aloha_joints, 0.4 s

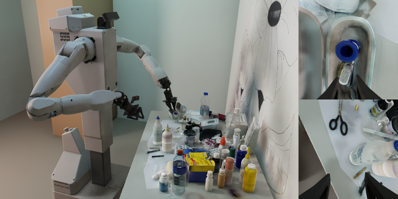R joints 10 -59 19 131 -1 -35 36, 407 -163 178, 43 51 -74, 90 -25 35, 47. L joints 40 70 -75 -108 45 48 3, 487 329 55, 35 -7 -94, -74 -63 -23, 23. Camera 1026 -1645 886, -33 88 -34, 94 35 0
[0.699, 1.225, -1.315, -1.887, 0.785, 0.830, 0.046, 0.26, 0.178, -1.025, 0.332, 2.284, -0.020, -0.614, 0.623, 0.53]

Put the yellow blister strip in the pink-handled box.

[0.844, 1.171, -1.405, -1.919, 0.485, 0.814, 0.319, 0.32, 0.178, -1.025, 0.332, 2.284, -0.020, -0.614, 0.623, 0.53]
